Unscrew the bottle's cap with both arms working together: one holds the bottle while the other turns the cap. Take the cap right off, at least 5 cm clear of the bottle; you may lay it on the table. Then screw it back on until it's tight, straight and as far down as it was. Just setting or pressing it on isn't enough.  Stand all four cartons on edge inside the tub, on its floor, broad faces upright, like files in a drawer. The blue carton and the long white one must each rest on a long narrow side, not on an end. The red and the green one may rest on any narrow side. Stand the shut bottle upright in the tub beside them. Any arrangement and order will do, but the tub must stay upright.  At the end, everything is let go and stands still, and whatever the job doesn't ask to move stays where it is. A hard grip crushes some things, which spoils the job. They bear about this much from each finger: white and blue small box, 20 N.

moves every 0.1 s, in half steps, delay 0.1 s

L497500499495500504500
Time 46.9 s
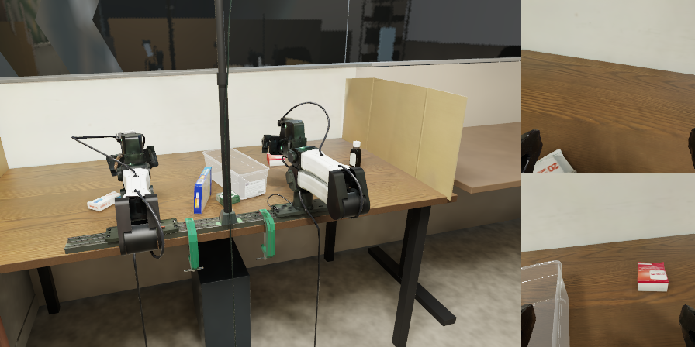C521 R517593586469509595595512530095 L396596549463512592591487539094

L493500498487498507500
L485502495475498513500
L478496491467498520500
L475484490466500525500
L478484493463506526500
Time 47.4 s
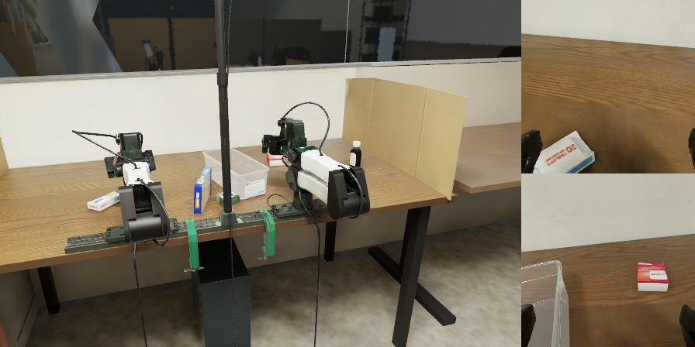C521 R517593586469509595595512530095 L392601547459528587590500543094

L479486495460510525500
L479488495460512525500
L480488497461514522500
L480490497461516521500
L475490496460520519500
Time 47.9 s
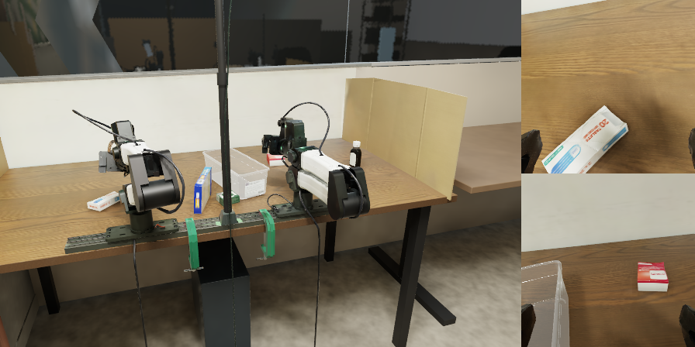C521 R517593586469509595595512530095 L387605544458551575591522536094

L475492494459522517500
L473492497460526512495
L473494497461528510495
L471494497464530507495
L471496497465532504500
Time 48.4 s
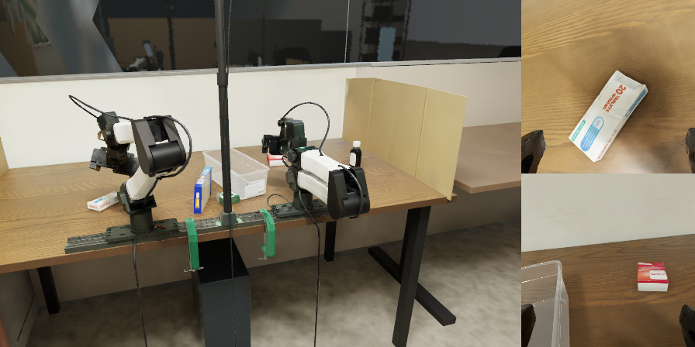C521 R517593586469509595595512530095 L382609540465574558593532517089

L467498497468536501500
L464500496471538496500
L464502496476542492495
L463504498479544488495
L461508497486546484495
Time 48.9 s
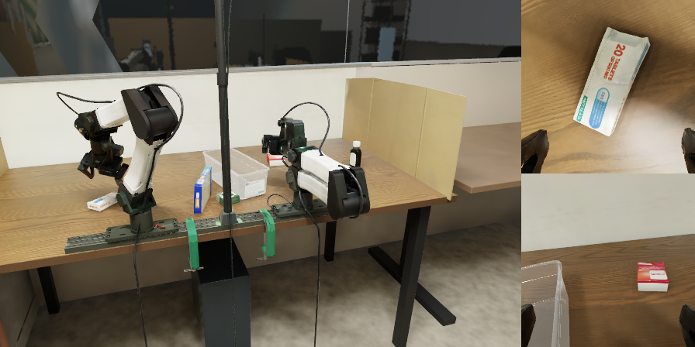C521 R517593586469509595595512530095 L376615535484591539597521491083

L456512497491546482500
L460518500501544480500
L463518505507540483500
L471514508512534485500
L476508511512526492500
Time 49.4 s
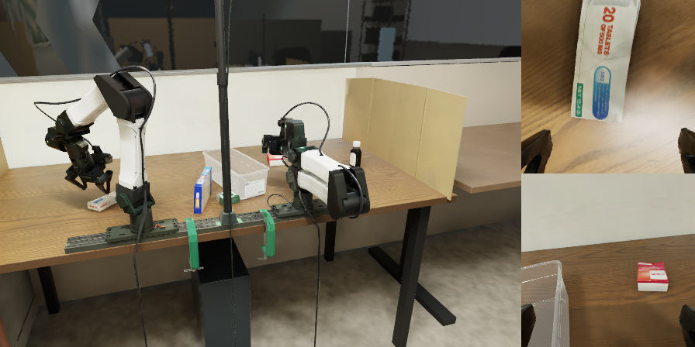C521 R517593586469509595595512530095 L369621531509594533595502470081

L481506513513520495500
L486504515511514496500
L488504515511510496500
L486504515509506497500
L486506515510504499500
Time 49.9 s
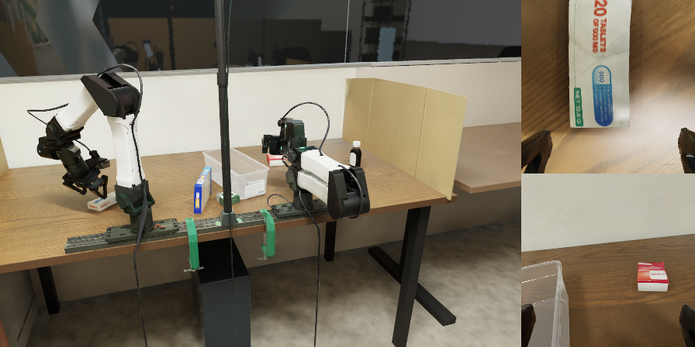C521 R517593586469509595595512530095 L368625531516593533592498461081

L486506515509504497500
L486504514510502499500
L486500514508502499500
L486494514509500501500
L486492514509500501500
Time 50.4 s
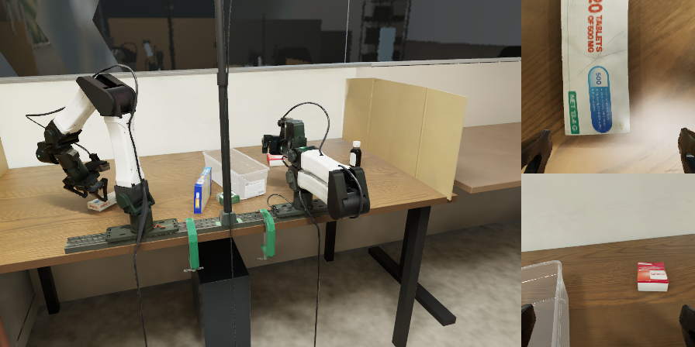C521 R517593586469509595595512530095 L368627531519592533591496460081

L486492514509500501500
L486492514509500501500
L489494510507500502500
L494494506
L497496503
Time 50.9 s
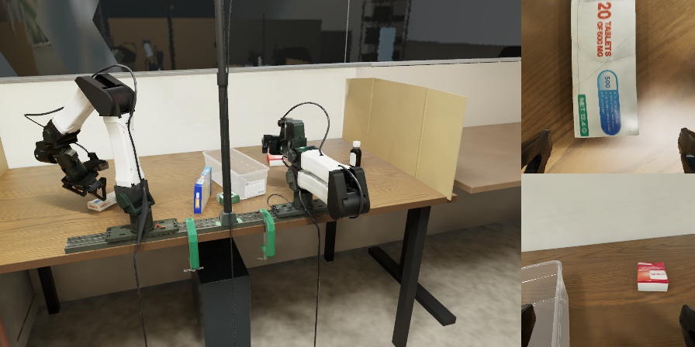C521 R517593586469509595595512530095 L367626533519591536591498459081

hold
hold
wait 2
L506516504499500496500
L513530508496502495500
L518546515495502493500
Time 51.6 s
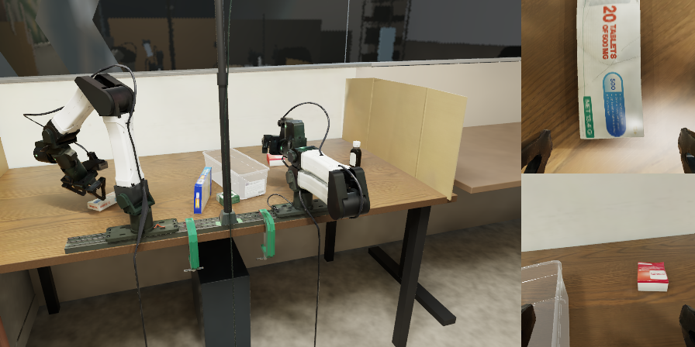C521 R517593586469509595595512530095 L365628534518591537591499459081

L525556521495502493500
L534558518495500491495
L538552512494498489495
L536538506494498489495
L533530503494498489495
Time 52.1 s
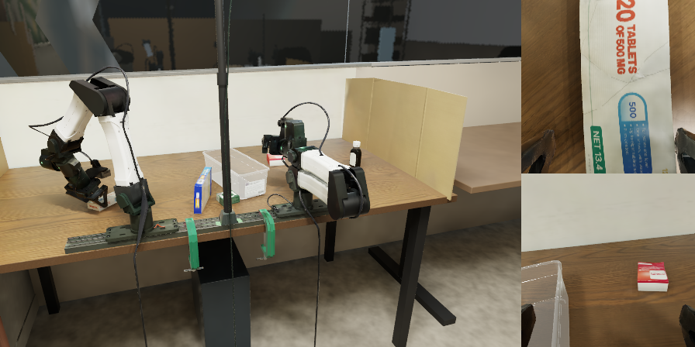C521 R517593586469509595595512530095 L366636538518591537591500458075

L526518501495498493495
L521512499496498495495
L519506500496498495495
L516504498497498497495
L515502499497498497495
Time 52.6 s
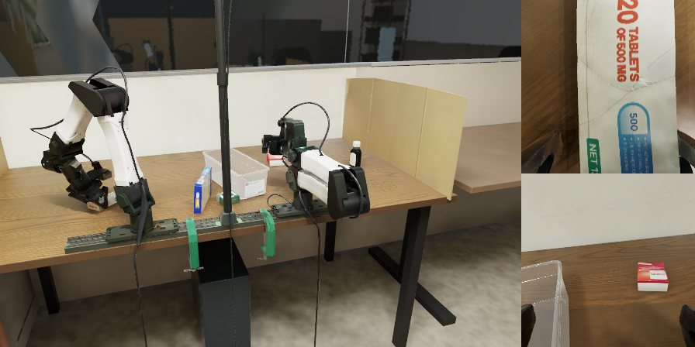C521 R517593586469509595595512530095 L366637538518591537591499459065

L513502500497500499495
L513502500497500499495
L513502500497500499495
L513502500497500499495
L513502500497500499495
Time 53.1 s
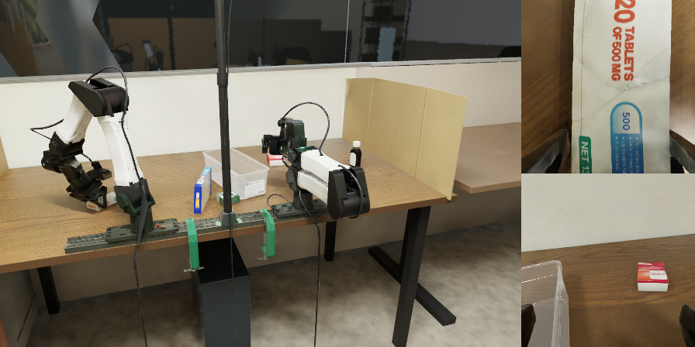C521 R517593586469509595595512530095 L366637538518591537591499459056

L513502500497500499495
L513502500497500499495
L512502498
L509502497
L507502495
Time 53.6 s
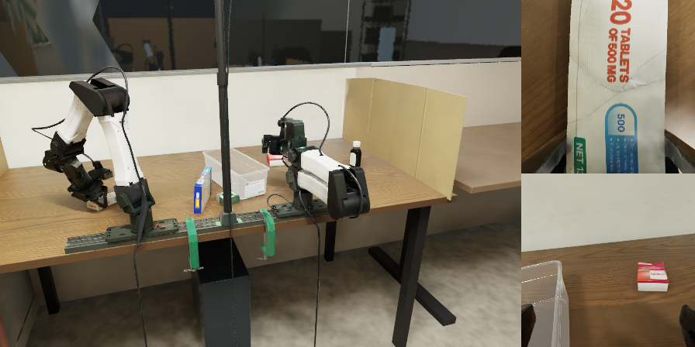C521 R517593586469509595595512530095 L367637539518591537591499459052

L503502497
L503502497
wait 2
R491490499497496503500 L501486497
R483480495492492507500 L501472497
R463460492482486515500 L503440508502498499500
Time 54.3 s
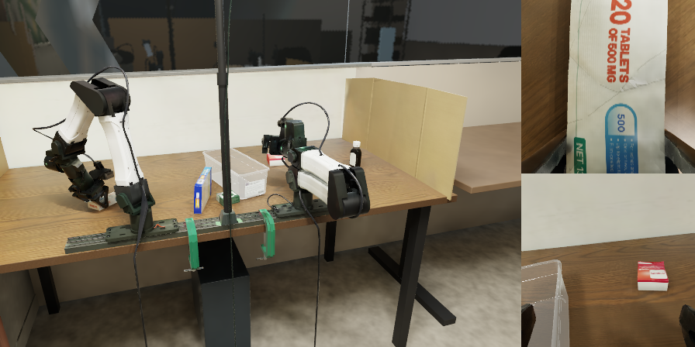C521 R516595586468512594594513530095 L369636538520591535591496459052

R445432488478478523500 L499412522506496500500
R435422491475478526500 L505406543512492498500
R436430493472480527500 L514414557517488494500
R449446495476484523500 L521438552517488489500
R447448495476486523500 L530442555517486483500
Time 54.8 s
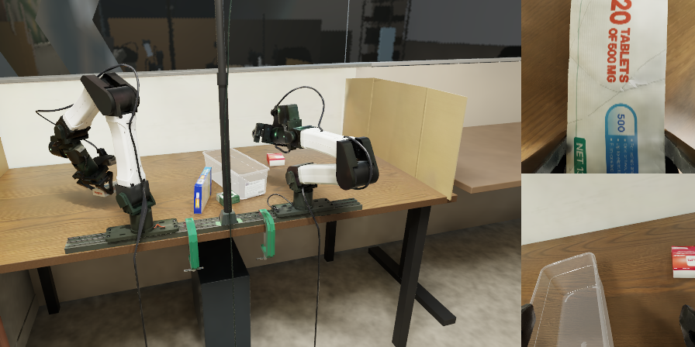C521 R506586585455526585588529538095 L375624542523590536592492462052

R439446494474484522500 L540440558518486479500
R443448495478484521500 L535442556519486481500
R439448496475486520495 L539440556518486479500
R432450493473486518495 L548438557517484475500
R437452495476488517500 L544444550517488477500
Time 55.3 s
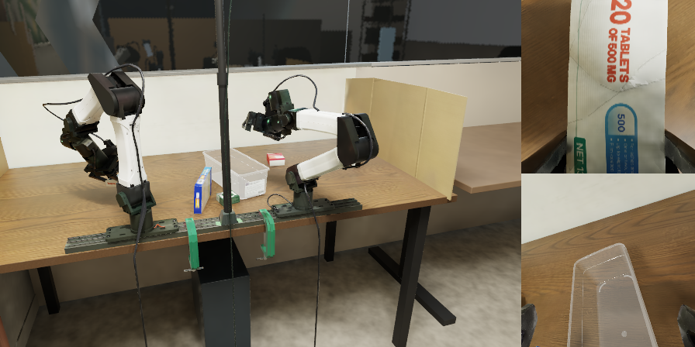C521 R494581584445538574581543539090 L385618549532585541593482467052

R433454496474488518495 L547442549516486473500
R423456494470488517495 L557444546512486468500
R432458493474490516500 L550450539511490473500
R429462491474490516495 L551450537511490471500
R422464490469492515495 L556450533509490467500
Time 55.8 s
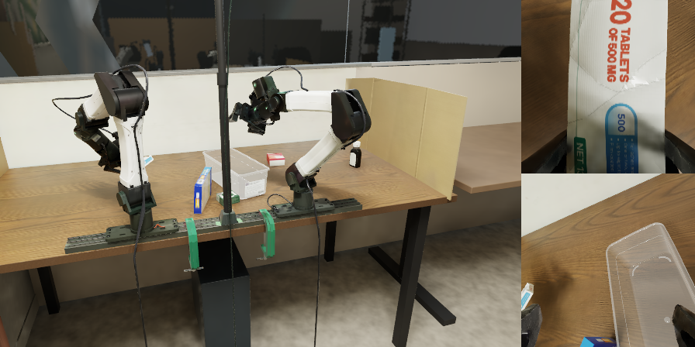C521 R482578583438549562577554534083 L395612555541579546591469472052

R425460491473492514500 L553452530508492469500
R421468488472492512495 L556454527506492468500
R417478483469492509495 L559456523503492467500
R417472483472492510500 L558458520503494467500
R417476481471494508495 L556458514500494466500
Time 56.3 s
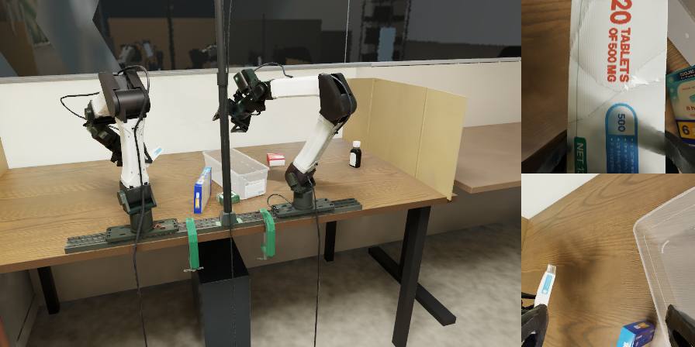C521 R466577581435560546574562525077 L406606559551571548586455476052

R415480477469496507495 L557460511500494466500
R410484475469496507500 L559460511500496466500
R413490472470498506495 L557460509499496467500
R422492471474498505495 L548462510500496470500
R433492473478498504500 L541466509501498472500
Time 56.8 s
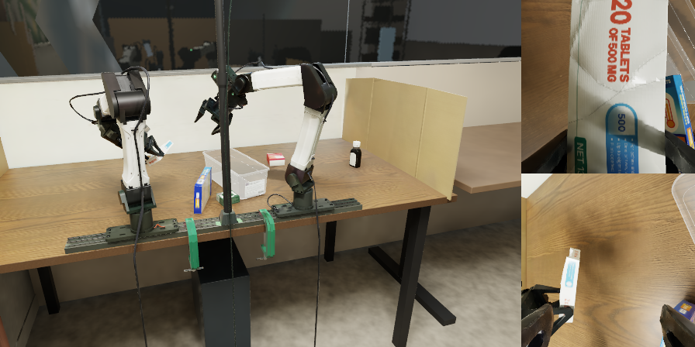C521 R450579575434569531575565515068 L417602560562564546577440480052

R444488480480500505500 L534468507502498476500
R453486483484500504500 L529472509503498480500
R460486484489500504500 L524474506503500484500
R466488487491498503500 L520474508503500486500
R468488488492498503500 L517476507504500488500
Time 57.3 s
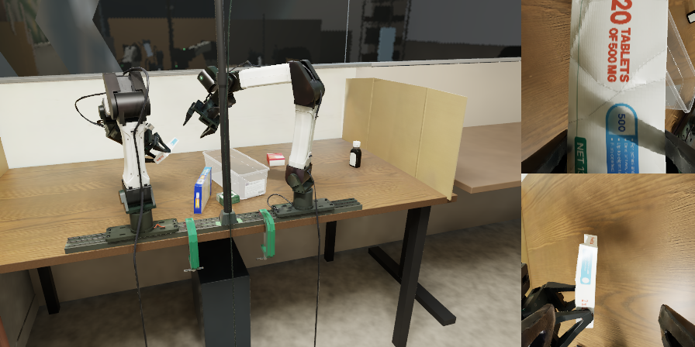C521 R443581572436573524576565508068 L422600560567560545572433483052

R471488489493498505500 L515476505504500488500
R470488487493498505500 L515476505506500487500
R473488489495498504500 L515478505506502487500
R473488489495498504500 L515478505507502489500
R478486491 L511480507507502491500
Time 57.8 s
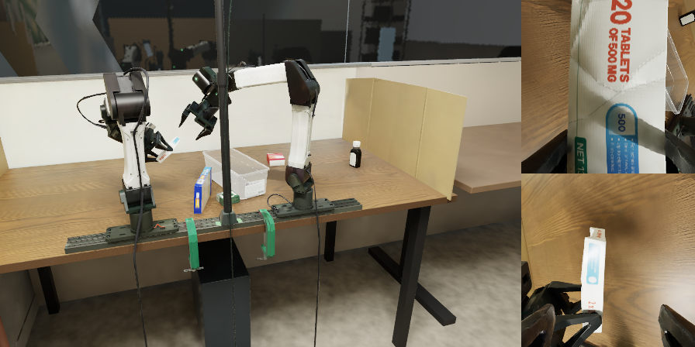C521 R439582571436574521576565505068 L424598559569557544569429484052

R483484493 L506482506506502494500
R486482497 L505482507506502494500
R486484497 L505482507509502495500
R486484497 L505482507509502495500
R486484497 L503484508507500495500
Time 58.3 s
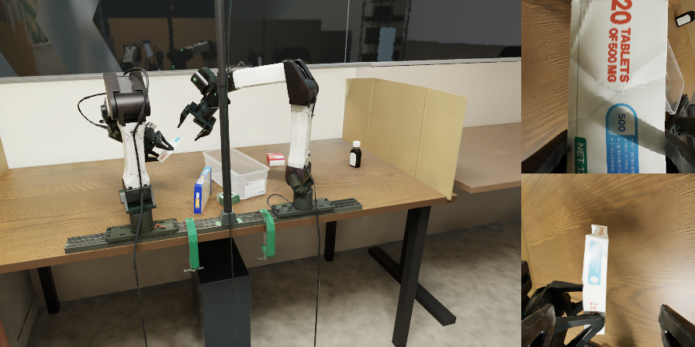C521 R439581570436574520576565505068 L425598560570556544568428484052

R489488498 L502488506506500498500
R493494498 L499490504
L499494503
L497496503
L497498503
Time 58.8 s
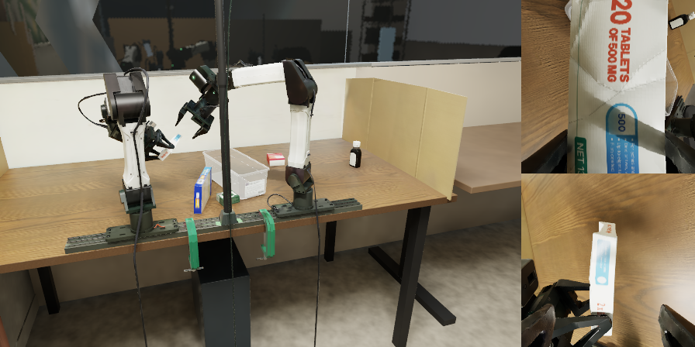C521 R437580570435573520575566505068 L425596560571554545566427482052

L497498503
L497498503
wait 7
R484506504
R469512507497500499500
R457528511497502499500
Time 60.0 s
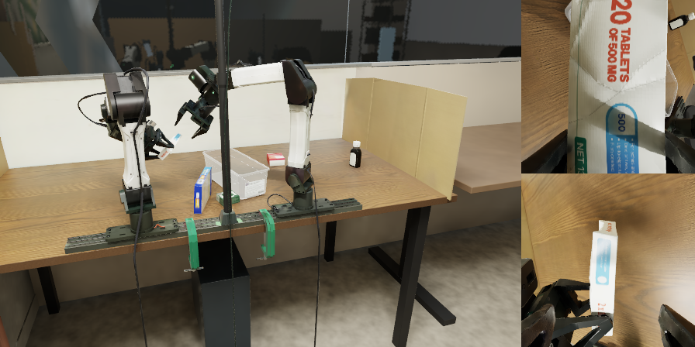C521 R435581570435573519575566505068 L425596560571554546567428482052

R456534514496504499500
R462534512
R474520509
R480514509
R480510509
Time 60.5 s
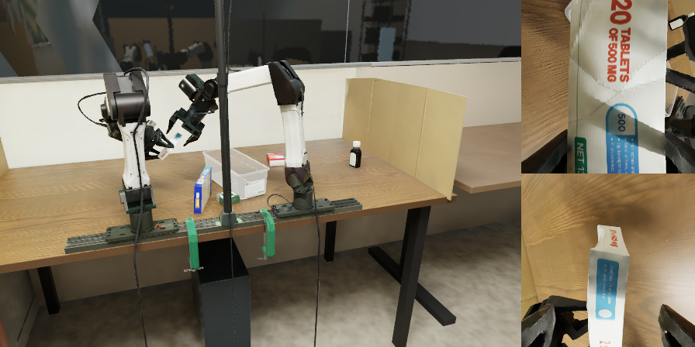C521 R428588572436575517576565503068 L425596560571554546567428482052

R482512509
R486514507
R487510507
R487510507501502502495
R490510508501502502495
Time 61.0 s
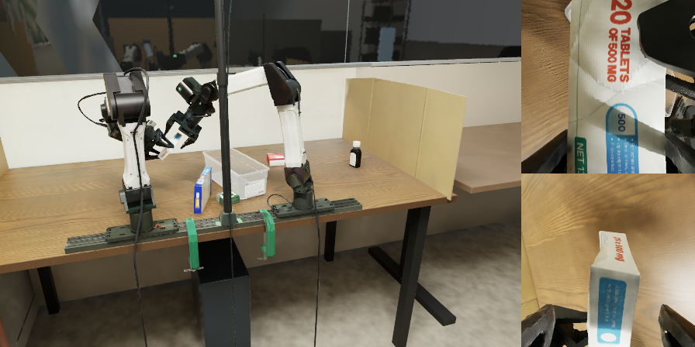C521 R425591572435574517576565503066 L425596560571554546567428482052

R496506508503504501495
R504504505502504499495
R506504504502504499495
R506504504502502499495
R506504504502502499495
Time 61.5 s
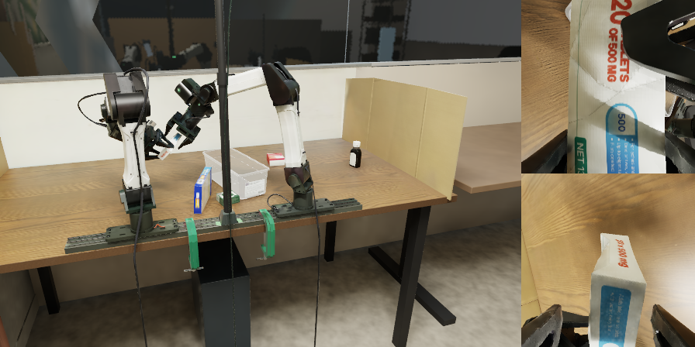C521 R424591572435574517575566502057 L425596560571554546567428482052

R506504506502502499495
R506504504502502499495
R506504504502502499495
R506504504502502499495
R506504504502502499495
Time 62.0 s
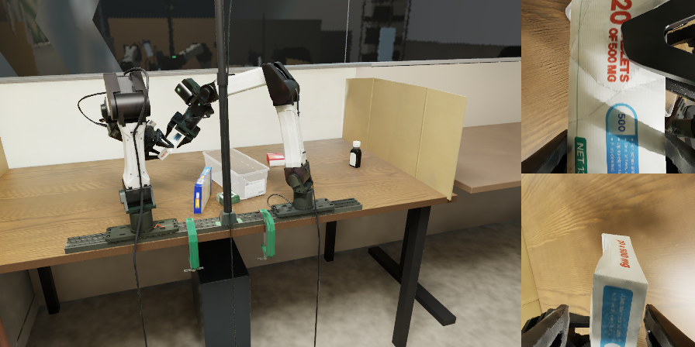C521 R424591573435574518575566502047 L425596560571554546567428482052

R508506504502502499495
R508504504501502497495
R505500502502502499495
R503496503500500500495
R503496501500500500495
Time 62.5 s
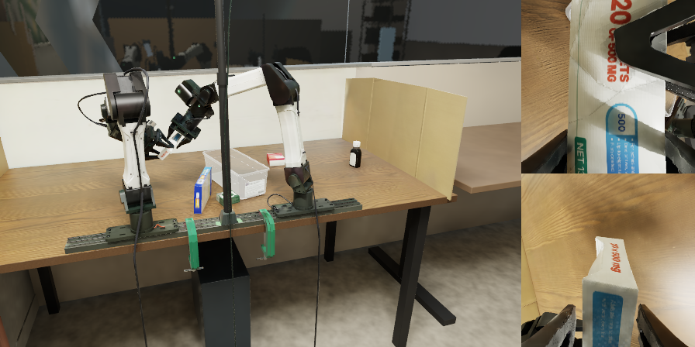C521 R424592573436574519576565502038 L425596560571554546567428482052

R502496499500500500495
R501496497500500500495
R502496499500500500495
R502496499501500502495
R500494500501500502495
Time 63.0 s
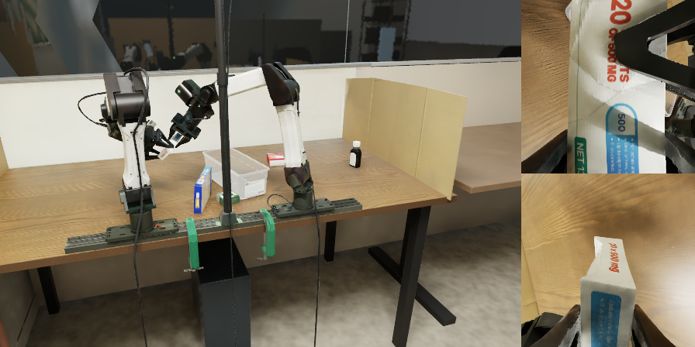C521 R425592573436574519576565502030 L425596560571554546567428482052

R502496499500500500495
R500496500500500500495
R500496500501500502495
R500496500501500502508
R500496500
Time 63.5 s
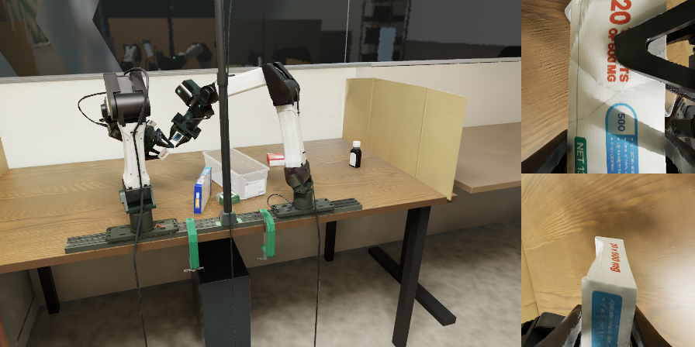C521 R425592573436574519576565502028 L425596560571554546567428482052

hold
hold
hold
L500502500500500500523
L500502500500500500523
L500502500500500500511
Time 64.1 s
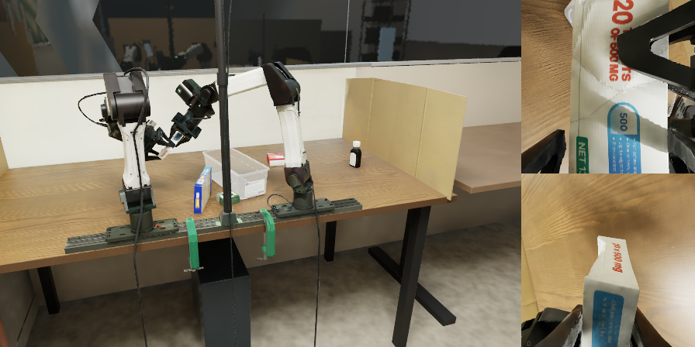C521 R425591573435574519575566502028 L425596560571554546567428481074

R497506499 L501502497
R497508499
R498508501
R498508501 L492496501
R498508501 L482490502
R499508498 L470482494
R500508500 L462474488
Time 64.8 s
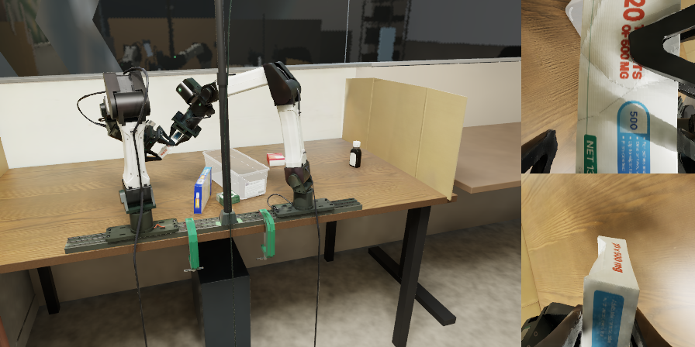C521 R425590573435573519575566502028 L423595560571554545566426484074

R500508500 L457466475508502504500
R498506501 L453462470510504505500
R499498515502498495500 L458470479512512515500
R498492530508496493500 L467482491512520528500
R499476556515492488500 L490496495500524530500
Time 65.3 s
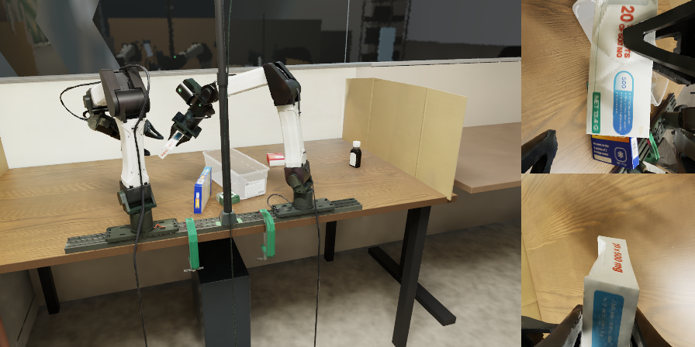C521 R426592573437576519577564502028 L415589555570556543568428484074

R499456579523488487500 L508506493489522527500
R497448582526488491500 L518512491480520522500
R504452582529484487500 L528514488473516520500
R514460580529482481500 L529516487469512522500
R515466577527484482500 L528514488471508519500
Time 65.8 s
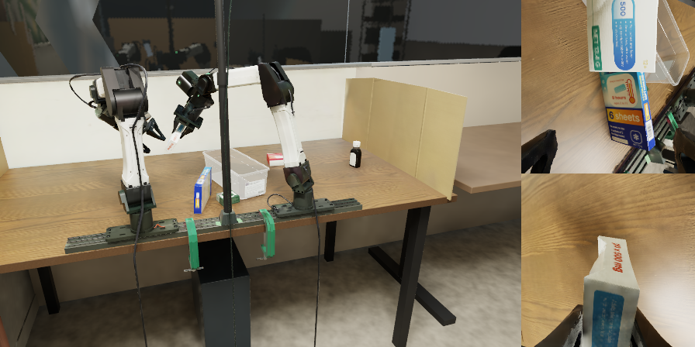C521 R428586587444580523583554513028 L419590555565570528576438479074

R523468581527482482500 L529514485469506522500
R532472582526482478500 L531516487468506524500
R530474572524482479500 L527514486472504523500
R536480572524482477500 L527514486472500527495
R544484569522478473500 L529514487473498531495
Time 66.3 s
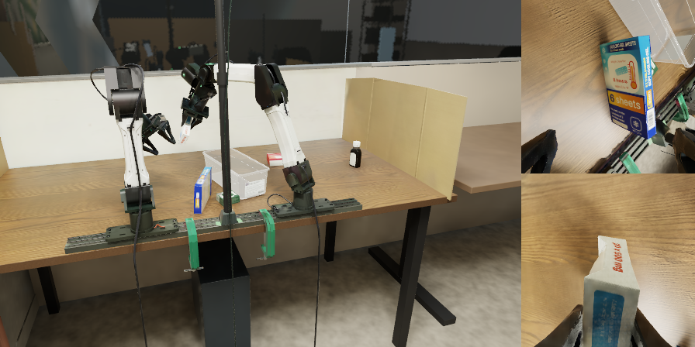C521 R434583601454584527588540526028 L426592553555582512583447482072

R539488562520482478500 L526512489477496530500
R546492562517480477500 L524512489480492533500
R556500556513478472500 L528512490482492538500
R547500549513480476500 L523508494487492534500
R552508545510480475500 L525508499495488538495
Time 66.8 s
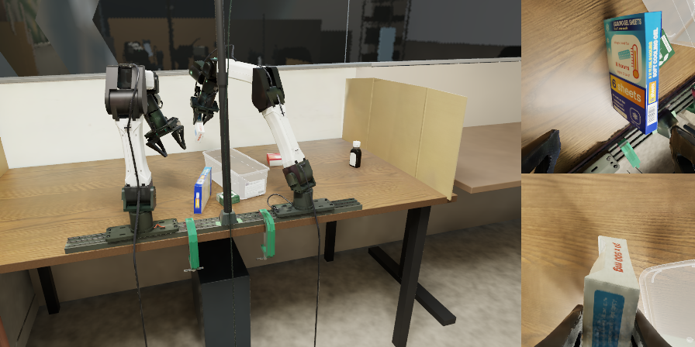C521 R445584611465590527590524537028 L434594551538592499591462485070

R560514538504478471500 L530510502500484542495
R550512533504480475500 L525506499500486536495
R553522530500480477500 L528508501507480536495
R559532517495480474500 L536510506516478539495
R549526512496484478500 L531508504515480531500
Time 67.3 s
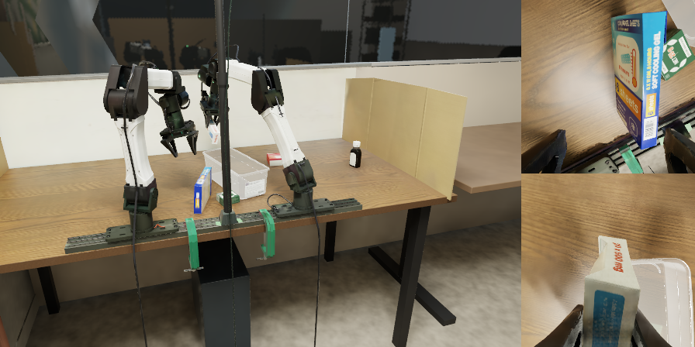C521 R457589615478596520588510546028 L445597552518598503597483485060

R543530506495486480500 L523520500514478527495
R538536495491488482500 L518532502515478524495
R540544488486490479500 L522536496514480521500
R538540488487492481500 L513534495513482519500
R528530496491494486500 L504526494510484516500
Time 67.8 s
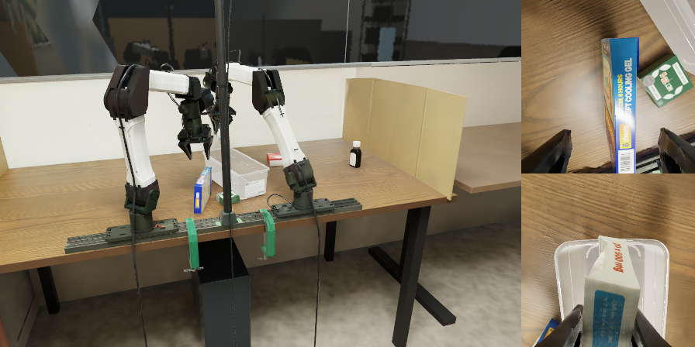C521 R463594614487598514586505551028 L453601553507599514599495491055

R525530493492496488500 L496526495507488513500
R523528492492496490500 L490526497504490511500
R521526493492496490500 L490526495501492510500
R517518494495498491500 L492526494501494508500
R517514494495498493500 L492528494501496508500
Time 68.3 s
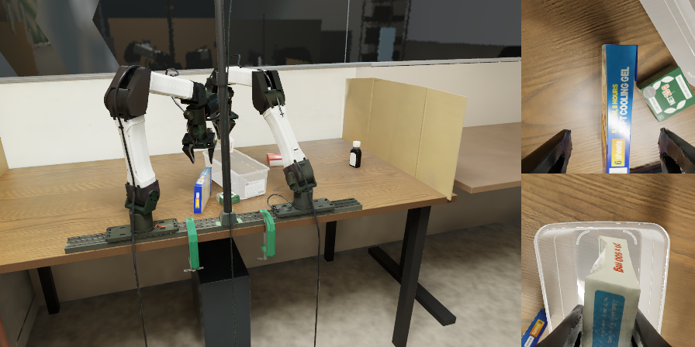C521 R466599612491599509585503552028 L454605554503598518600497496055

R519518493495498491500 L492530494499496509500
R517514494495498493500 L494528494499498509500
R514506497498498494500 L491524493499498509500
R513504500 L490518491499498509500
R511500502 L490514491498498507500
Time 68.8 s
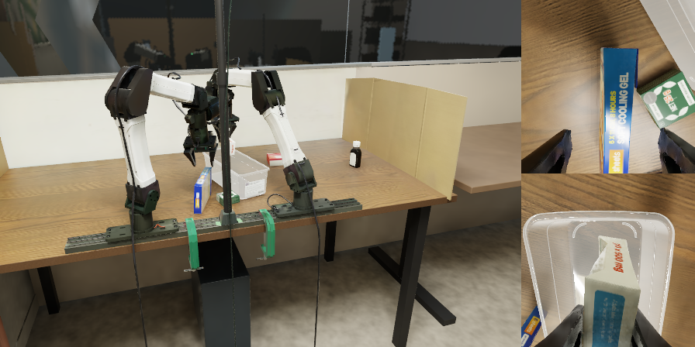C521 R467601611493600506585502552028 L455607554502598519600498497055

R511500500 L491514493498498507500
R511500502 L491514493498498507500
R511500502 L491514493498498507500
R509498501 L492510494498500507500
R506498500 L495506498
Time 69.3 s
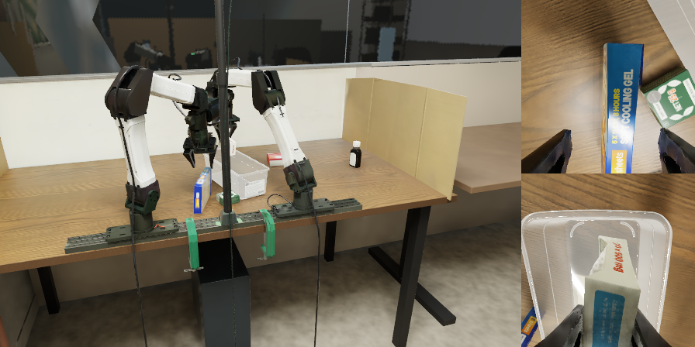C521 R468601611494600507585502553028 L454608553500598519600500497055

L496504499
L497502499
hold
hold
R501512496497500499500 L505514490496502501500
R502524493495498498500 L510526481494504502500
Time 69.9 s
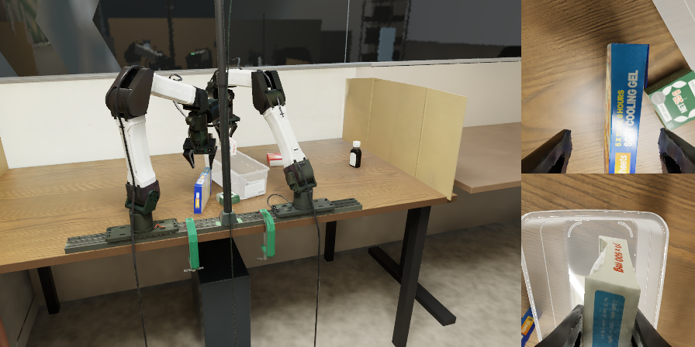C521 R468602611495600506585501553028 L454609553499598518600502497055

R502552493492498494500 L514542485494506502500
R497572499489498493500 L513548495
R496564501489500493500 L508536499
R496578501489500493500 L504530499500502500495
R494588502489500493500 L503528503501502497495
